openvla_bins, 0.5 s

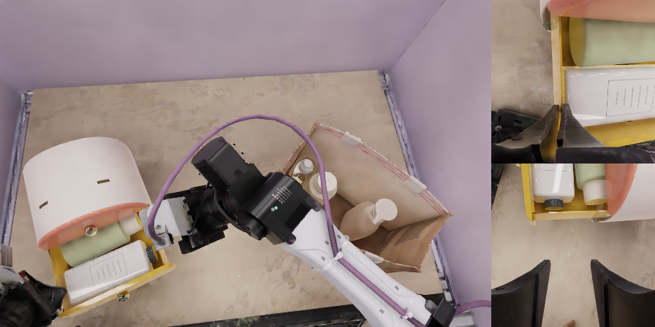R -112 111 585, -77 38 51, -35 -92 15, 46. L -368 250 609, -11 -26 96, 89 -46 -2, 5. Camera 852, 5 -35 -93

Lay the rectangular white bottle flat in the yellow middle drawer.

128 128 128 128 128 128 132 118 111 134 130 125 128 0
